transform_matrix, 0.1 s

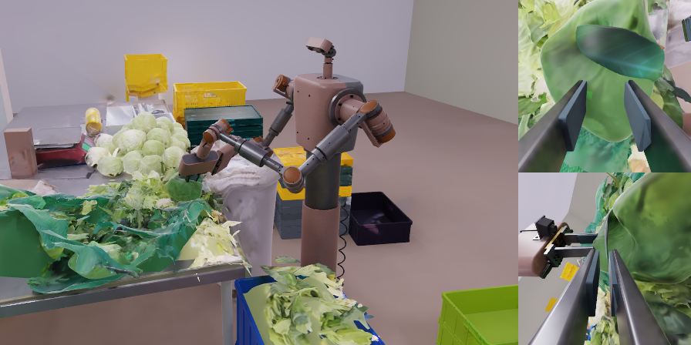R 533 -58 171, 79 59 -15, 23 -51 -83, 8. L 612 33 170, 13 -63 -76, -98 -19 -1, 31. Camera 942 1740 825, -32 -88 -34, -94 34 0
right matrix: 0.563 0.226 0.795 0.533 -0.626 -0.511 0.589 -0.058 0.539 -0.829 -0.146 0.171; gripper: 0.008
left matrix: 0.141 -0.981 0.135 0.612 -0.751 -0.194 -0.631 0.033 0.645 -0.012 -0.764 0.170; gripper: 0.031

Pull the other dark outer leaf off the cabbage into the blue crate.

right matrix: 0.482 0.283 0.829 0.541 -0.659 -0.507 0.556 -0.047 0.578 -0.814 -0.058 0.163; gripper: 0.013
left matrix: 0.140 -0.981 0.135 0.612 -0.751 -0.194 -0.631 0.033 0.646 -0.012 -0.764 0.170
